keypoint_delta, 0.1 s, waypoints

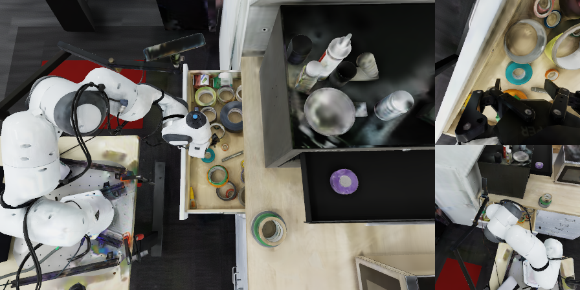R -55 1169 240, 7 99 -13, 85 1 53, 84. Camera 1091, 0 97 22, 100 0 0

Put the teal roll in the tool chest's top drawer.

R505502494495501507505500491
